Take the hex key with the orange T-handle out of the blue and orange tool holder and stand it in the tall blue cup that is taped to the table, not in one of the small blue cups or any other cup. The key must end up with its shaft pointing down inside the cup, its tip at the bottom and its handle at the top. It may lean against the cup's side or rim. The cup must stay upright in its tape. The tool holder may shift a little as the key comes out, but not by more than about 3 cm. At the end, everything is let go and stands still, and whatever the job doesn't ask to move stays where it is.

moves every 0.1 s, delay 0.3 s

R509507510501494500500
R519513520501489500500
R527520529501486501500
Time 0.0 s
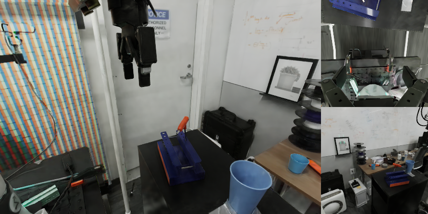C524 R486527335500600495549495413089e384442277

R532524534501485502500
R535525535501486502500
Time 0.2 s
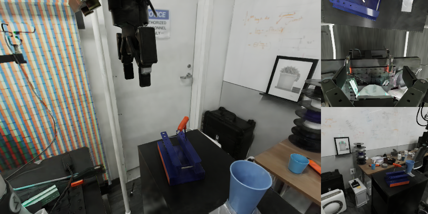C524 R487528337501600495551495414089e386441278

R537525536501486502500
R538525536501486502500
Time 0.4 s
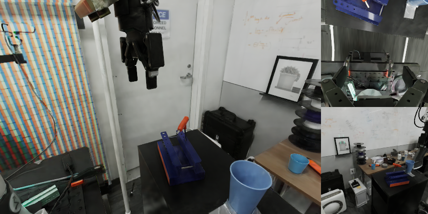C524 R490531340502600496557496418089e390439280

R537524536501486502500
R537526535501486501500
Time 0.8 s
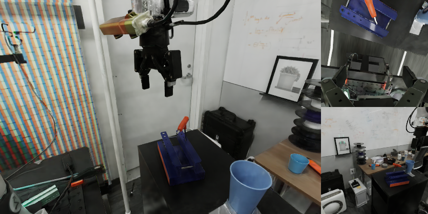C524 R499539349501600497567497426089e404435287

R535531532501486501500
R534532531501486501500
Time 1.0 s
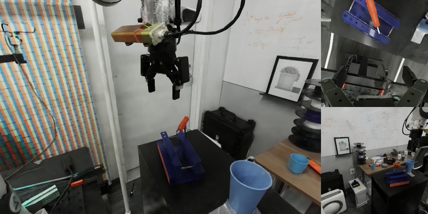C524 R503543354501600498572498431089e411434291

R532532529501487501500
R526524523500490500500
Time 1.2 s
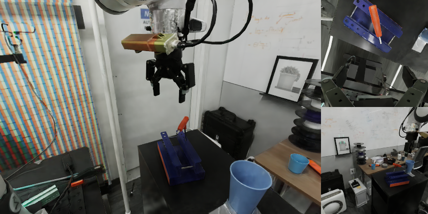C524 R506546357500600498575499434089e416434294

R522521519500491500500
R519518516501492499500
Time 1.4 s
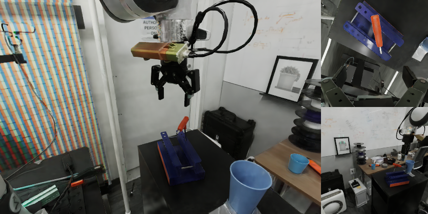C524 R511552361500600499580500440089e423434299

R517516514501492499500
R515515511501493499500
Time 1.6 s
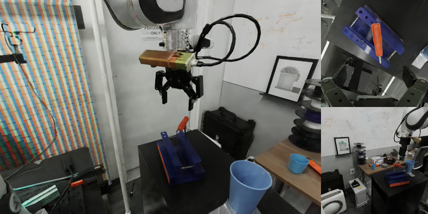C524 R513556364499600499582500443089e428435302

R513512510501494499500
R512510509501495499500
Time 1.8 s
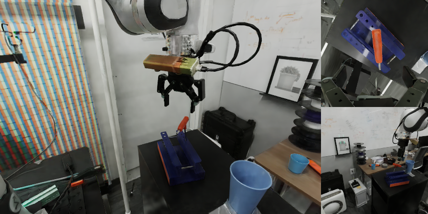C524 R515559366499600499584501446089e431436304

R511508509501495499500
R511507508501495499500
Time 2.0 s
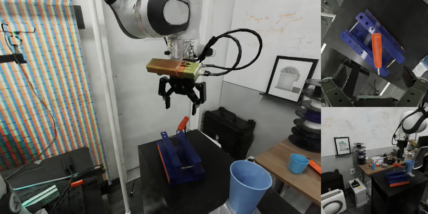C524 R516561367499600500585501448089e433436305

R511507508501496499500
R510507508501496499500
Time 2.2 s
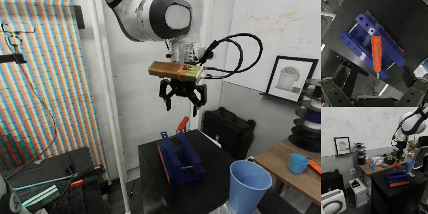C524 R516562367499600500586501449089e434437306

R509505507500497499500
R508502506
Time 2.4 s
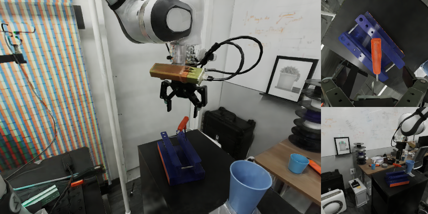C524 R517564368498600500587501451089e436437306

R508500506
R507499505
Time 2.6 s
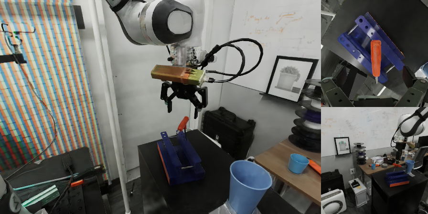C524 R517565368498600500588501452089e437438307

R507498504
R507499503
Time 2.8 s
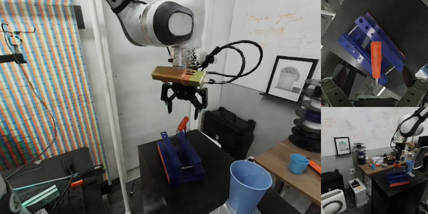C524 R518565369498600500588501452089e437438308

R506499502
R505500501
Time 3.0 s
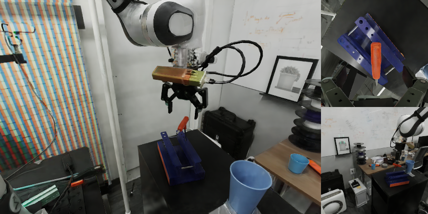C524 R518565369498600500588501452089e437438308

R503500500
R501501500
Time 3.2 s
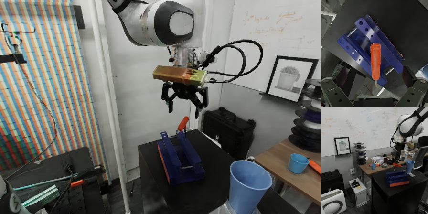C524 R519565369499600500588501453089e438438308

hold
hold
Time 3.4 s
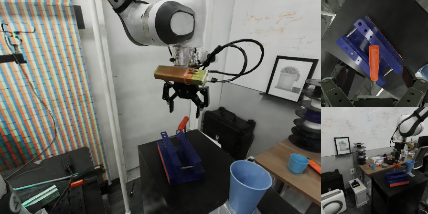C524 R519565369499600500588501453089e438438308

hold
hold
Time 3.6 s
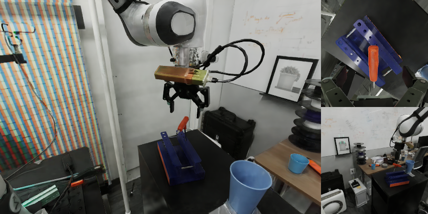C524 R519565370499600500589500453089e438438308

R499507500500500500491
R499516501500500500491
R499524501500500500480
R498529501500501500488
R497526500500501500479
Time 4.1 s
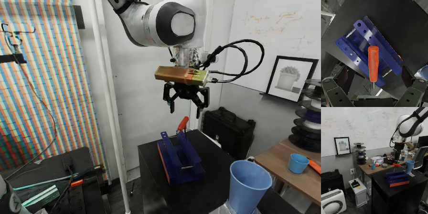C524 R520566370500600500589500454080e439439309

R496521499500501500489
R496513498500501500483
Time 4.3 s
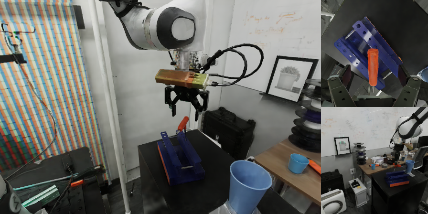C524 R520569370500600500589500454073e440439310

R496507498500502500492
R496503497500502500493
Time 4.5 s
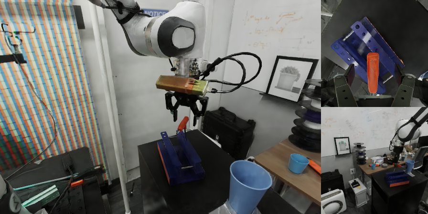C524 R520574371499600500589501454058e443440311

R496501497
R496501497500502499460
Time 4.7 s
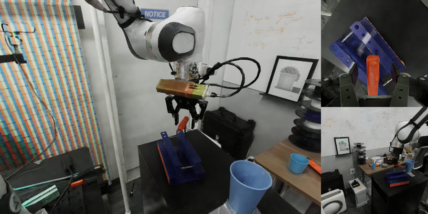C524 R520575371499600500589501454049e444441312

R496501498500502499460
R496501497500502500460
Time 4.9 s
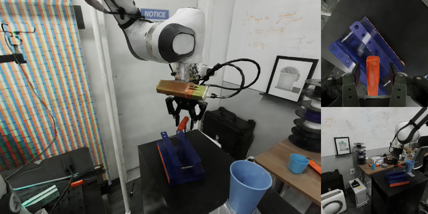C524 R520575371499600500589501454050e444441312

R496501497500502500464
R497500498500501500474
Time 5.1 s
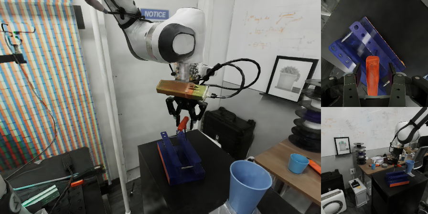C524 R520575371499600500589501454042e444441312

R497499498500501500481
R497494498500500500481
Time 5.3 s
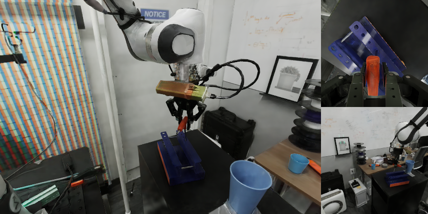C524 R520576370499600500588501453020e444441312

R497489498500500500482
R496476498
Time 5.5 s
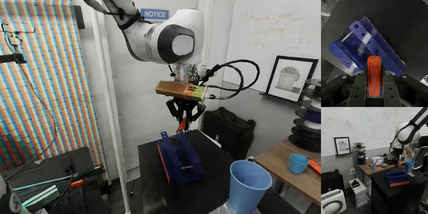C524 R520576370499600500588501453019e444441312

R495463497
R493447497
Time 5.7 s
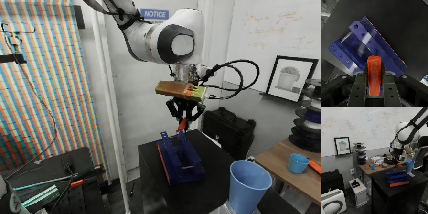C524 R520576370499600500588500453019e444441312

R492436496
R491429496
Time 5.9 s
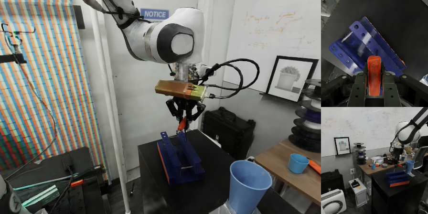C524 R520574370500600500588500453019e443440311

R490427497
R490428498
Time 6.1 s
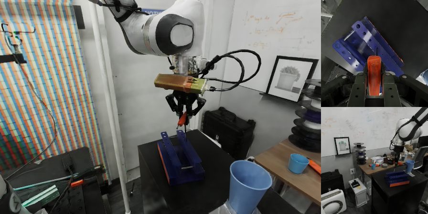C524 R519566370501600500588499453019e438438308

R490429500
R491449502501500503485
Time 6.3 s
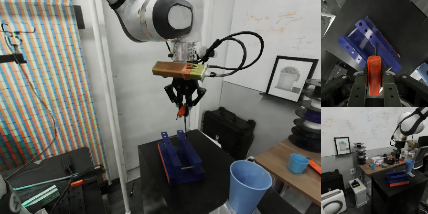C524 R518557369501600500588499453019e433436305

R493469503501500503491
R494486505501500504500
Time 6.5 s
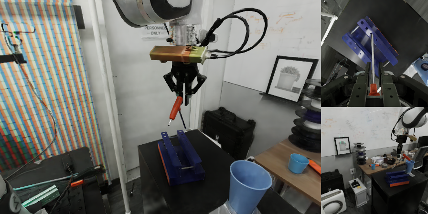C524 R518549368502600500588498453012e429435302

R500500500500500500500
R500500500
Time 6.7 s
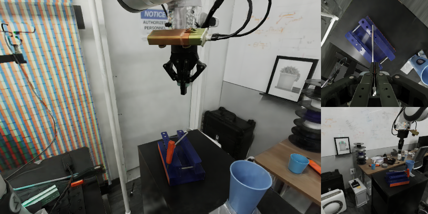C524 R518541367503600500588497453002e425435300

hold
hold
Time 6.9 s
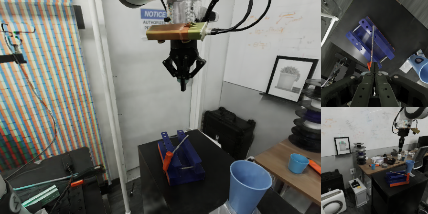C524 R517540367503600500588497453000e424434299

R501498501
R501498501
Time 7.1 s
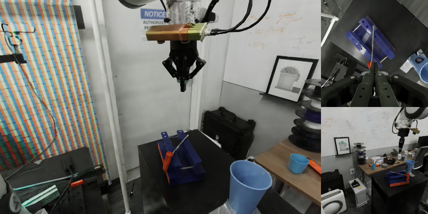C524 R517540367503600500588497452000e424434299

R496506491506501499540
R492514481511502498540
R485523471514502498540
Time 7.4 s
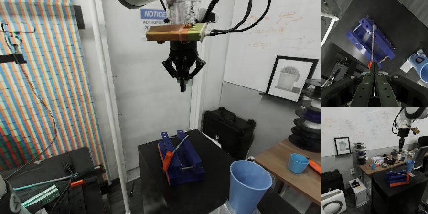C524 R517540367503600500588497452000e424434299

R479527464515501499537
R477526465515501499528
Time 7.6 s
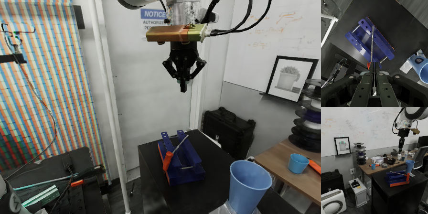C524 R518542366505600503587497451013e423434298

R476526467515501498518
R477528470515501498509
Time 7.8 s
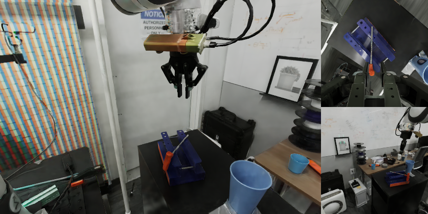C524 R516546361506599509586499449031e420434296

R479527473514501498500
R480530476514501498500
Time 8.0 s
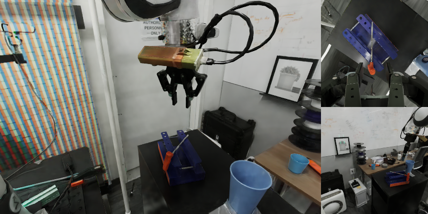C524 R514551356507599515586502448049e417434292

R481533479515501497500
R483532483514500497500
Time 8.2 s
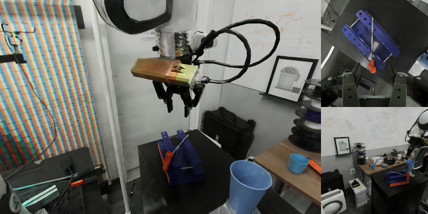C524 R512554352508598520585504448050e415434290

R485537487514500497500
R489539492513500498500
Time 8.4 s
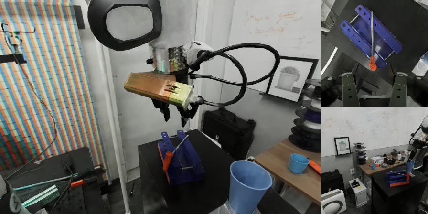C524 R509559348509596526584507447050e415434288

R493540496512500498500
R498539500511501497500
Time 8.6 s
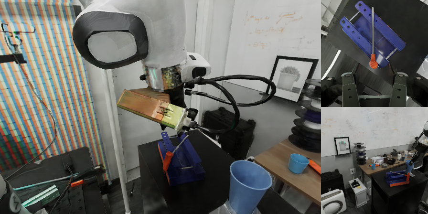C524 R507565345511594533584509446050e416434286

R504535503510501497500
R510529507509501496500
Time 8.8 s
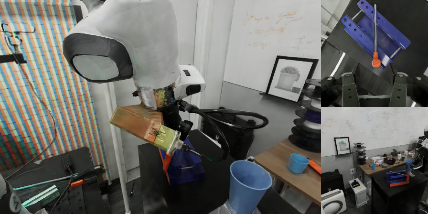C524 R503571344512590543583515446050e420434284

R515518508506500496500
R518514511503498496500
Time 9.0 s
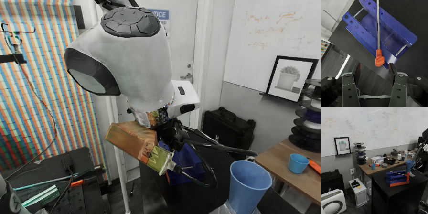C524 R501576344512588547582517446050e424435285

R518511513502498497500
R516511514501498498500
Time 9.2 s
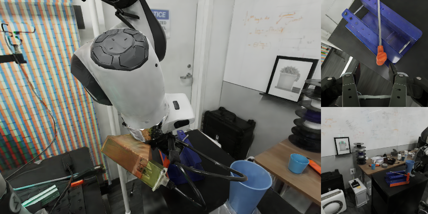C524 R500580343514585550582519445050e428435288

R514510513
R514510512
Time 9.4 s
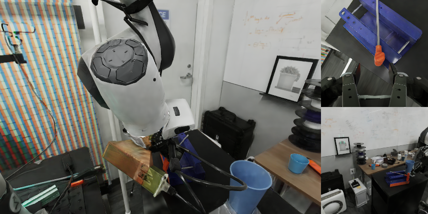C524 R501582344515585551582518446050e431435293

R514509512502499498500
R513507512502499498500
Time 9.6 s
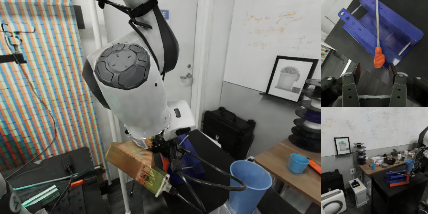C524 R501583344515585551582518446050e432435295

R513506511502499497500
R513505511502498497500
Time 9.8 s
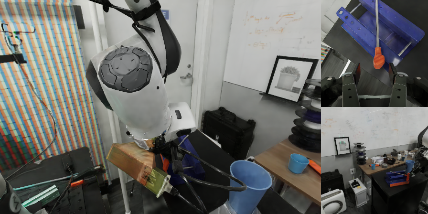C524 R502585345514585551582518446050e433436298

R512503512502498497500
R512502511502498498500
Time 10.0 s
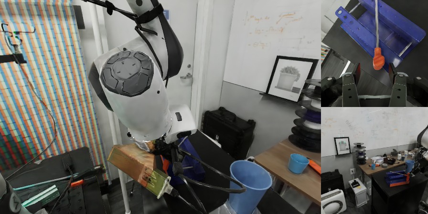C524 R502586345514585551582519446050e434436300

R511501511
R511500510
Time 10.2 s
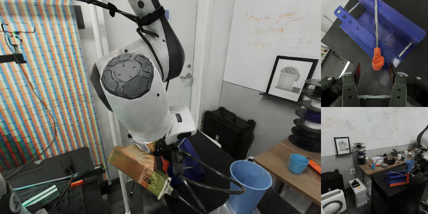C524 R502587345514585551582518446050e434436301

R511500510
R510500510502499498500
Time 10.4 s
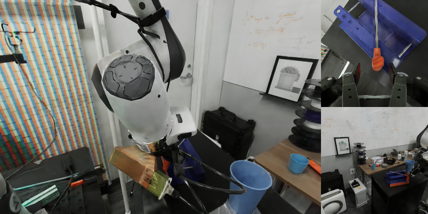C524 R502587346514585551582518446050e435436302

R509500508
R507501505
